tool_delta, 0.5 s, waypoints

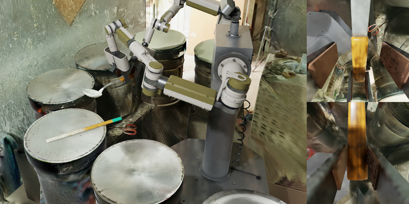R -107 983 1711, -36 87 -34, -68 0 73, 26. L -164 972 1657, 18 97 17, -68 0 73, 60. Camera 1967, 0 56 83, 100 0 0

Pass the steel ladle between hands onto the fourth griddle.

R480544491490499518474 L521483451501512504501
